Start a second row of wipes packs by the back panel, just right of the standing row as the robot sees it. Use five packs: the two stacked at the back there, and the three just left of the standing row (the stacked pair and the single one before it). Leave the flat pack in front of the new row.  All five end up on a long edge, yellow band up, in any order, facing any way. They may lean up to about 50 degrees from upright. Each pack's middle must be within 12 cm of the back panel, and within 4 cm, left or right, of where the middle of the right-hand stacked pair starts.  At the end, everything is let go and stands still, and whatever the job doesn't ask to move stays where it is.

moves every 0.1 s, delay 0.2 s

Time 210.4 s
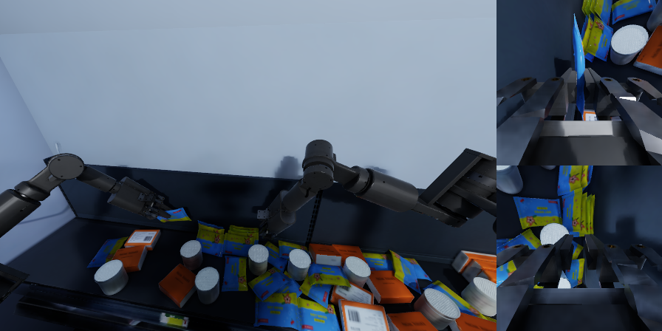C526 R510621362476587542511459591016e600559320 L418622383553579531502535406008e349586299 E500526

R491504500e487507501 L503494496495499495500
R491505500 L503494496494499495500
R489506501500501499500 L504492494493498493500
R487507501 L504490494493498492500
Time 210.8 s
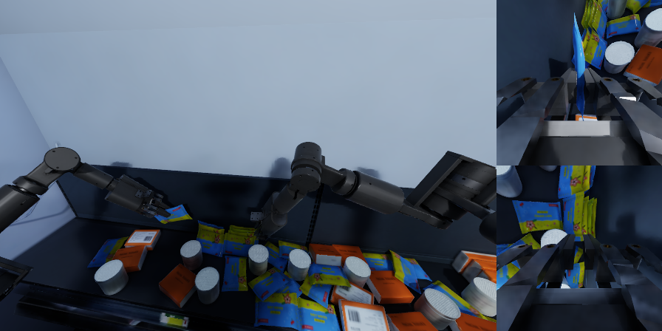C526 R507623363477587543511459590011e595560320 L420619382559577525506527404008e350585300 E500526

R491505500 L503494496494498494500
R492506500500500499495 L504494496494498494500
R489507501500500498495 L505492494493498493500
R488508501 L505492494493498493500
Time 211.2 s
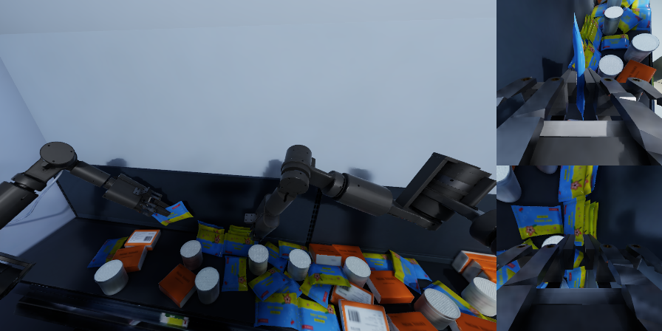C526 R502625363478588543511459590010e590561320 L421616379566572520512517402008e350584301 E500526

R491506500500500499505 L504494496495499495500
R492507500500501499496 L504494496495499494500
R491508501 L505493494493498492500
R490509501 L506493493492498492500
